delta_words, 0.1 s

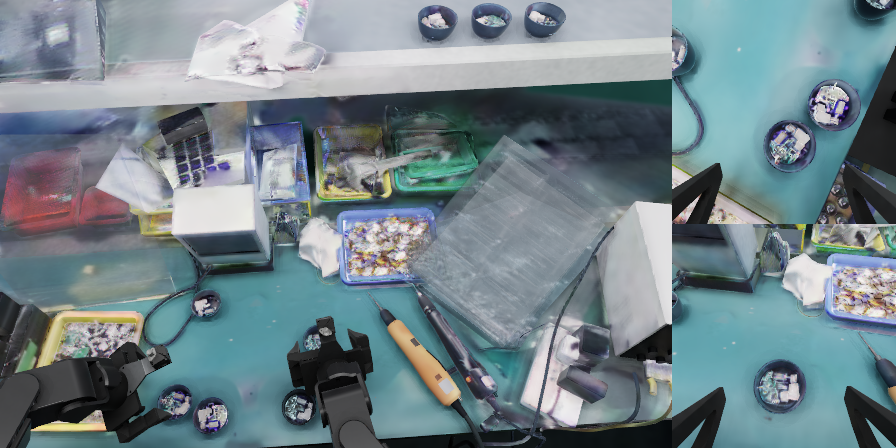R -21 844 295, -20 58 79, 97 0 24, 91. L -302 839 207, 38 90 20, 48 0 -88, 91. Camera 940, 0 84 54, 100 0 0

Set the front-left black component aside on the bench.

R left 2 up 1 away 3 tipaway 0 open 1 L left 5 down 2 near 3 tipaway 0 open 1
